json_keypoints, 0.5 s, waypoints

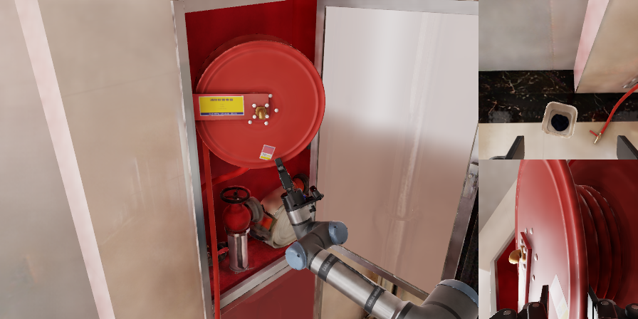R 580 -380 1461, 47 5 88, 71 -62 -34, 37. L 366 344 1039, 45 -1 -89, -2 -100 0, 87. Camera -286 477 2069, 70 -56 -44, -64 -77 -4
{"right": {"points": [524.2, -385.8, 1355.1, 560.1, -362.4, 1470.7, 600.1, -397.7, 1451.5]}, "left": {"points": [312.1, 345.6, 1146.0, 365.4, 290.8, 1039.0, 367.5, 398.2, 1038.9]}}

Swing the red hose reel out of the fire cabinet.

{"right": {"points": [433.7, -277.3, 1351.1, 470.4, -248.1, 1465.1, 494.6, -297.8, 1456.3]}}
